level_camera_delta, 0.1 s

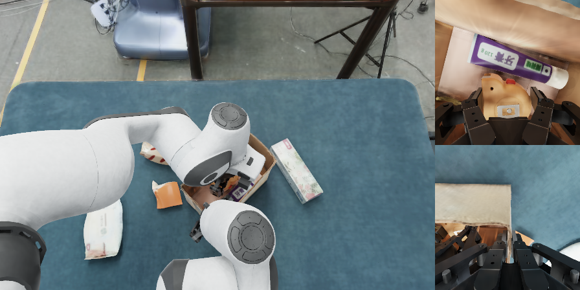R -30 738 129, -23 94 26, -70 3 -72, 5. L 18 823 239, -1 99 -10, -48 -9 -87, 62. Camera 888, -1 92 39, 100 1 0

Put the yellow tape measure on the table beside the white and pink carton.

R500500500500500500495 L510410505500505500460
